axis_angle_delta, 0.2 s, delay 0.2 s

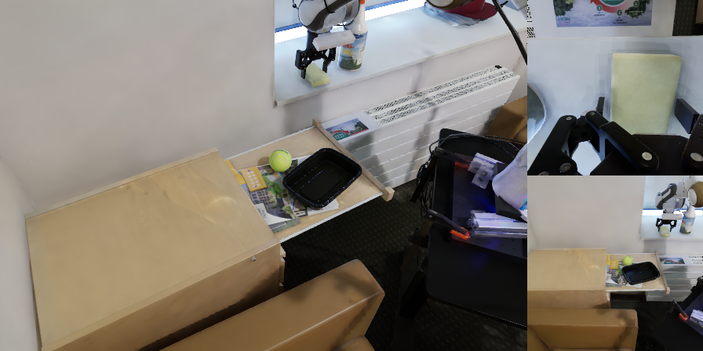R 632 -374 53, 0 0 -100, 70 71 0, 85. Camera 376 780 762, 25 -64 -72, -93 -36 0

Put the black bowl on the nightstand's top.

position: -2.0 2.4 5.2; rotation: 0.38 -0.53 0.76 2.0; gripper: 8.3
